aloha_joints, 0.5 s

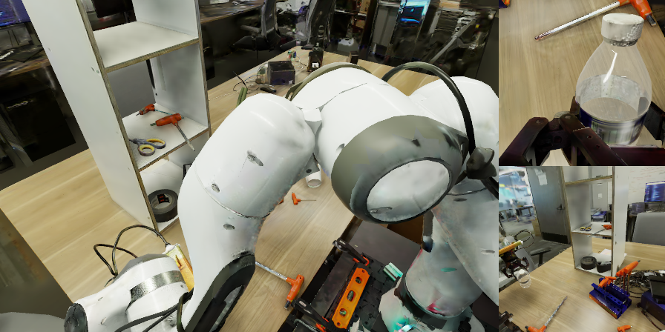R joints 44 37 4 -110 -30 112 -7, 391 287 147, -1 -64 -77, -97 20 -15, 56. Camera 99 461 855, 50 -58 -65, -75 -66 0
[0.763, 0.644, 0.077, -1.913, -0.521, 1.952, -0.131, 0.68]

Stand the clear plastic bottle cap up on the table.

[0.905, 0.969, 0.067, -1.519, -0.622, 1.477, -0.295, 0.19]
